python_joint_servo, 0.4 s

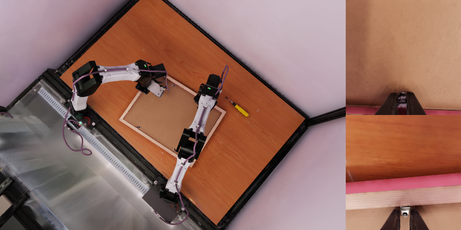R joints 22 140 121 -69 0 20, 450 -132 25, 3 1 -100, 2 -100 -1, 7. L joints -27 114 79 -55 0 51, 322 143 25, -1 1 -100, -98 -21 0, 7. Camera 110 -227 1357, 14 13 -98, 67 -74 0
right.servo_j([0.376, 2.442, 2.116, -1.208, 0.004, 0.347])
right.gripper.move(0.007)
left.servo_j([-0.463, 1.994, 1.377, -0.964, -0.008, 0.892])
left.gripper.move(0.007)

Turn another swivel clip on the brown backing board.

right.servo_j([0.382, 2.434, 2.098, -1.199, 0.010, -0.211])
right.gripper.move(0.000)
left.servo_j([-0.466, 1.988, 1.359, -0.953, -0.008, 0.880])
left.gripper.move(0.000)
